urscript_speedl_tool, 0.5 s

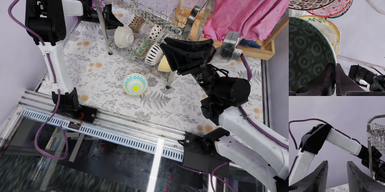R 64 319 298, -65 -58 49, 52 13 85, 25. L -116 550 630, 97 22 3, 21 -96 18, 4. Camera 705, 0 91 41, 100 0 0

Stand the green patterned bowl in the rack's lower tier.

speedl(in_tool([0.000, 0.000, 0.000, 0.00, 0.00, 0.00]), a=5) # right
rq_move(188) # right
speedl(in_tool([0.006, -0.015, 0.000, 0.08, 0.03, 0.06]), a=5) # left
rq_move(255) # left
